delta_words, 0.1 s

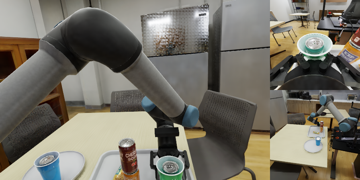R 79 439 453, -10 50 -86, -99 0 12, 76. Camera 503, -2 24 97, 99 10 0

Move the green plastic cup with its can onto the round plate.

R up 19 tipaway 0 close 1
